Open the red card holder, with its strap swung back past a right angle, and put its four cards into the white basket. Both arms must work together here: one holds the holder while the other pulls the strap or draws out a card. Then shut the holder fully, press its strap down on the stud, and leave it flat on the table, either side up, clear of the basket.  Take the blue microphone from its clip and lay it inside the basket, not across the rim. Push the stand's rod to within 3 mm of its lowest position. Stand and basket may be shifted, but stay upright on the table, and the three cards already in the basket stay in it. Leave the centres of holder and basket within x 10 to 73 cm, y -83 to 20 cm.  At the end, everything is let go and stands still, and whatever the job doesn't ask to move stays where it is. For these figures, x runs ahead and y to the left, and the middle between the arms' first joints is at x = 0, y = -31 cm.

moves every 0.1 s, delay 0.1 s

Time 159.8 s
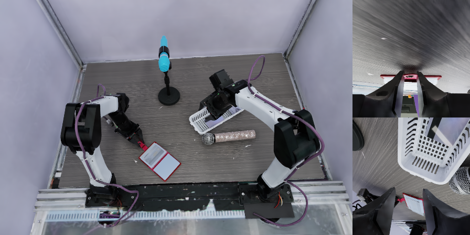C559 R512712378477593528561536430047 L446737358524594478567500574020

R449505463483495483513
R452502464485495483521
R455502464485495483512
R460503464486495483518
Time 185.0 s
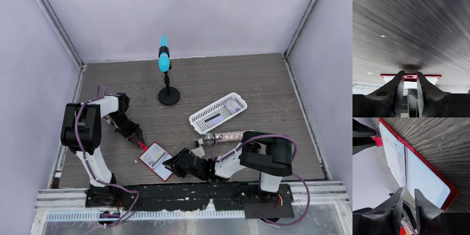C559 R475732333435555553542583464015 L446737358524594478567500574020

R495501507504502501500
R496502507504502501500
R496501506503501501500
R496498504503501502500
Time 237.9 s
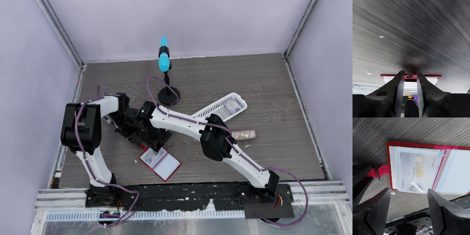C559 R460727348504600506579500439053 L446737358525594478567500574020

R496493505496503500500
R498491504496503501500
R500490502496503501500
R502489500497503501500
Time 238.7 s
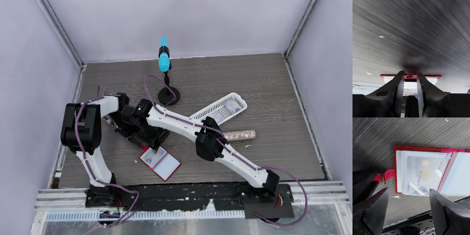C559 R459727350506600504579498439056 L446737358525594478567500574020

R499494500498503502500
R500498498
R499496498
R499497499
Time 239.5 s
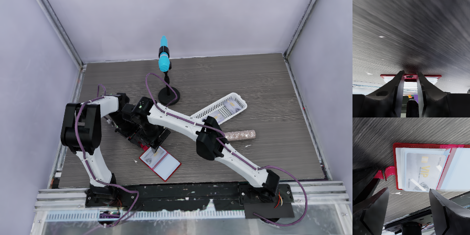C559 R459727350506600501578496437056 L446737358525594478567500574020

R499495500
R499494501
R498493501
R498493501
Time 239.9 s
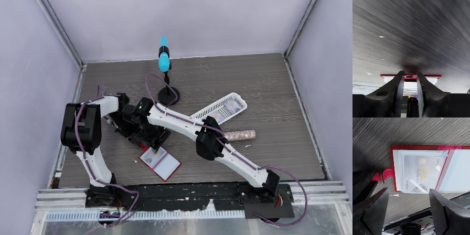C559 R460727350506600501578495437056 L446737358525594478567500574020

R498494501
R497494501
R497494501
R498496501
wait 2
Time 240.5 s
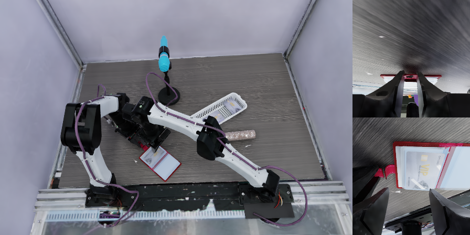C559 R459725350505600501578497437056 L446737358525594478567500574020

hold
hold
R504505497499499498511
R508508494497499496511
R512512491496499494520
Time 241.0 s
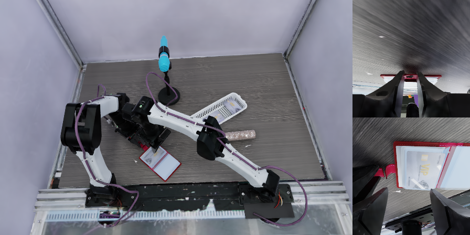C559 R459725350505600501578497437066 L446737358525594478567500574020

R514514488495499493513
R513514488495500494509
R510512491495500495500
R507511493496500497500
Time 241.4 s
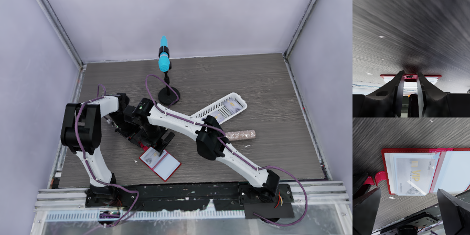C559 R463728348511599498577491437078 L446737358525594478567500574020

R504511493496500497500
R504514493496500497500
R504515493495500497500
R503516494496500497500
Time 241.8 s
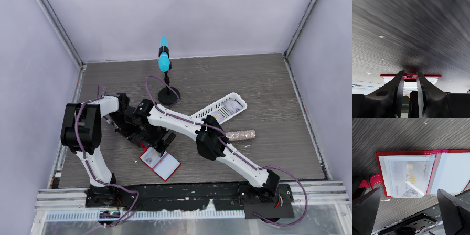C559 R463729348512599498577489437078 L446737358525594478567500574020

R503515494496500497500
R504515494496500497500
R504515494496500497500
R504515494496500497500
R503514494496500497500
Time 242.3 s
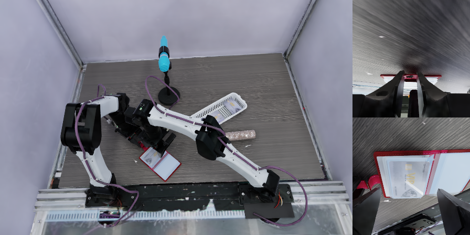C559 R464730347512599496577488437078 L446737358525594478567500574020

R502512495497500498500
R501510497
R501510498
R500507499
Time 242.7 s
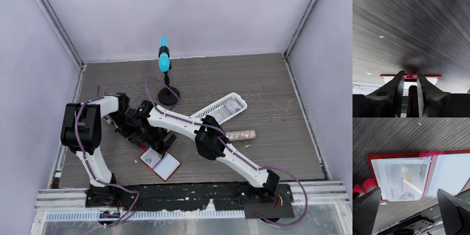C559 R464731346513599494577486437078 L446737358525594478567500574020

R500506500
R501506500
R501505500
R501504500
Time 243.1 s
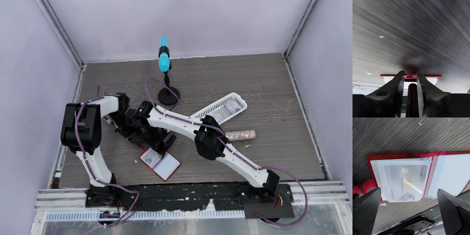C559 R464732346513599494577486437078 L446737358525594478567500574020

hold
hold
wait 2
R502499499500499499506
R503499499500499500506
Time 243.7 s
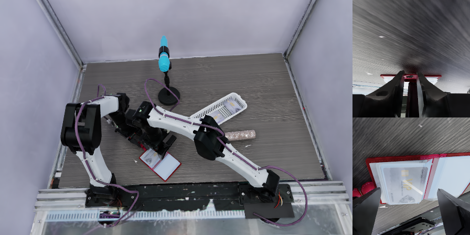C559 R464733346514599494577485438080 L446737358525594478567500574020

R505500498500500500509
R505499498500500500505
R502492500501500502505
R501492500
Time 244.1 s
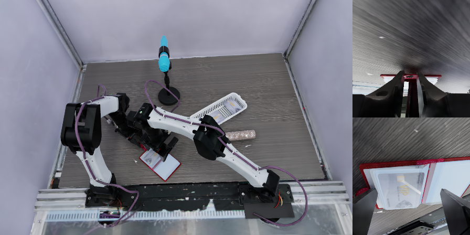C559 R465735345515599493576484438088 L446737358524594478567500574020

R501494500
R501496500
R501497501
R501498501
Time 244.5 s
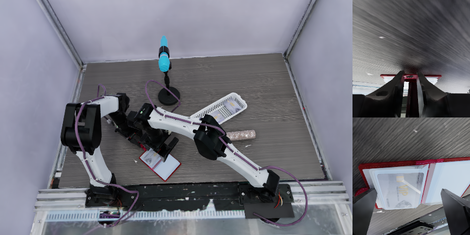C559 R466735345514599493577484438089 L446737358524594478567500574020

R501498500
R501498500
R502498500
R502498500
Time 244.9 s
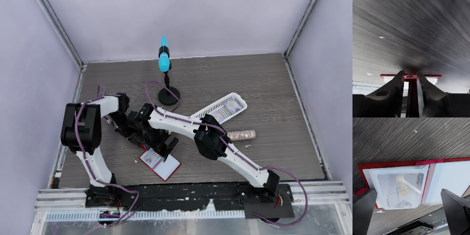C559 R466735345514599493577485438089 L446737358524594478567500574020

R502498500
R502498500
R502498500
R502497500
R502495500
R502492500
R502490500
R501487501
R501487501
R501487501
R500488501
R500489501
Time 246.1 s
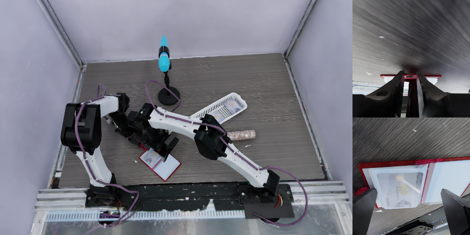C559 R466734345514599493577485438089 L446737358524594478567500574020

R500490501
R501494500
R501496500
R500497501
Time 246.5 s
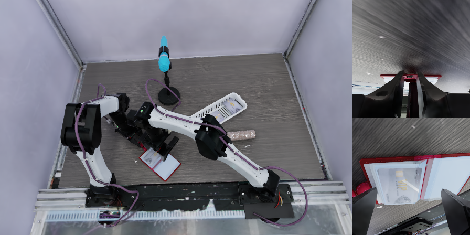C559 R466732345514599493577484438089 L446737358524594478567500574020

R499497501
R499497501
R499497501
R499497501
R499497501
R499497501
R499497501
R499497501
R499497501
R499497501
R499498501
R499498501
R499498501
R499498501
hold
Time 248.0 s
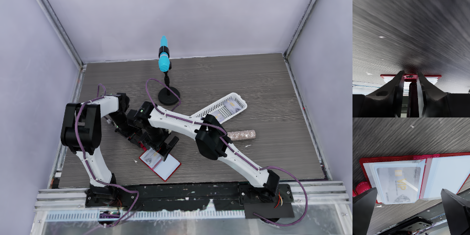C559 R466732345514599493577485438089 L446737358524594478567500574020

hold
R500502500
R500505500
R500507500
R501509500
R502511499
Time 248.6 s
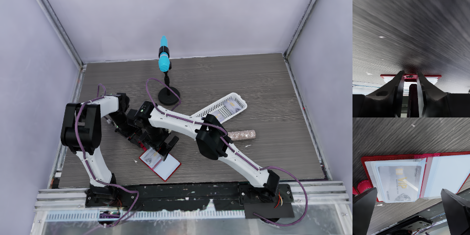C559 R466731345513599494577486437090 L446737358524594478567500574020

R502513499
R503512499
R503509499
R503508499
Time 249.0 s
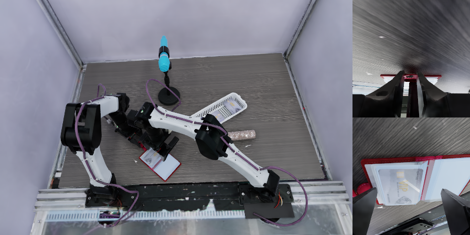C559 R465733345513599494577486437090 L446737358524594478567500574020

R503507499
R503506499
R503506499
R503506499
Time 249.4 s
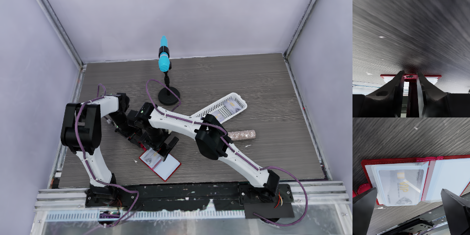C559 R465733345513599494577486437090 L446737358524594478567500574020

R503505499
R502504499
R501503500
R501503500
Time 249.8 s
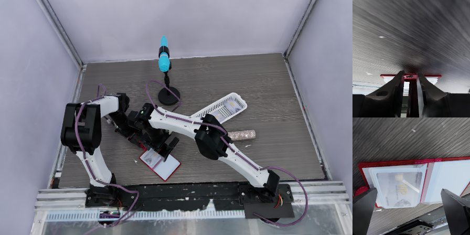C559 R466734345514599494577485438090 L446737358524594478567500574020

R501502500
R501502500
R501502500
R501502500
R501502500
R501502500
R501502500
R501502500
R501502500
R501502500
R501502500
R501502500
R501502500
hold
R501502499500500499493
R501501500500500499493
R501501500500500499491
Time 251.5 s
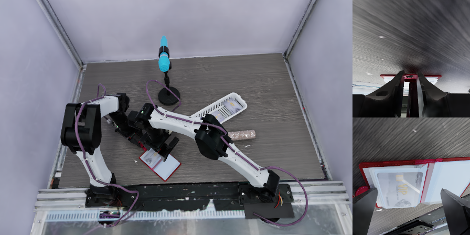C559 R465734345513599494577486438084 L446737358524594478567500574020

R501500498500500499495
R502500498500500499492
R502499498499500499495
R502499498499500499495
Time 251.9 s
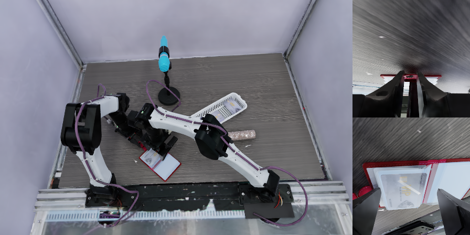C559 R465734346512599495577488438076 L446737358524594478567500574020

R503499497
R503499497
R503499497
R502499498
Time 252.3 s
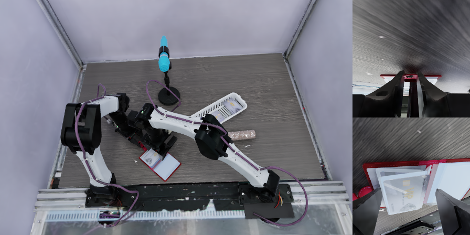C559 R465734346513599495577487438074 L446737358524594478567500574020

R502499498
R502499498
R501499498
R501499498
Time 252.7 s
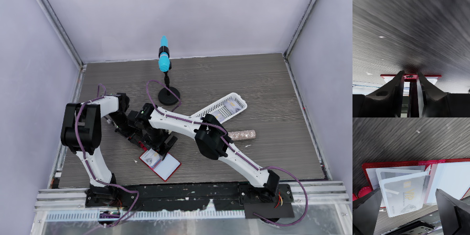C559 R465734346513599495577487438074 L446737358524594478567500574020

R501499498
R501499498
hold
hold
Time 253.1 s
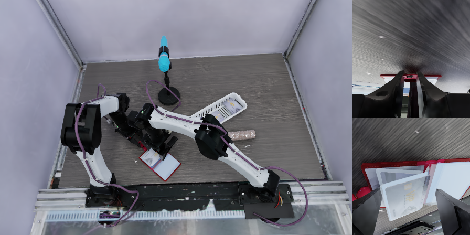C559 R466734345513599494577486438074 L446737358524594478567500574020

hold
hold
hold
hold
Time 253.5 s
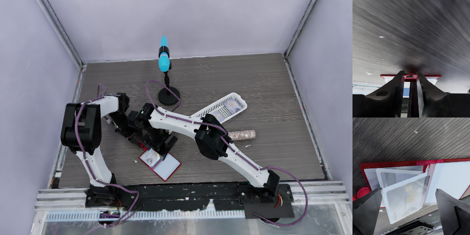C559 R466734345513599494577486438074 L446737358524594478567500574020

hold
R500499500500500500505
R500499500500500500505
hold
R498500501
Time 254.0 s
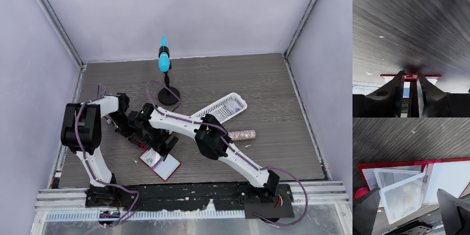C559 R466734345514599494577485438079 L446737358524594478567500574020

R498500501
R498500501
R498500501501500500507
R498500501501500500507
R498500502501500501505
R497501504
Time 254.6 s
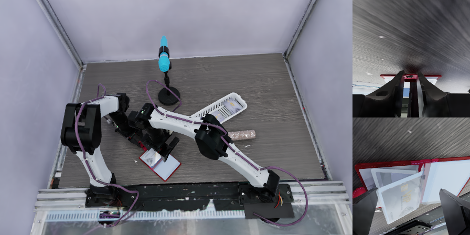C559 R467734344515599493577484438085 L446737358524594478567500574020

R496501504
R496501503
R496501503502500501505
R496501503501500501505
R496501504502500501505
R496501504
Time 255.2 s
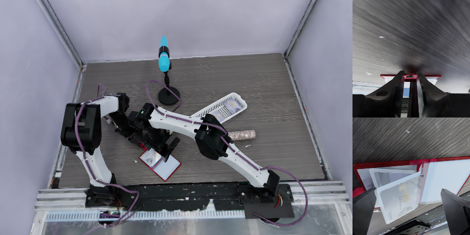C559 R467734344515599492577483438090 L446737358524594478567500574020

R495501504
R496501504
R497501504
R498501502
R500502499
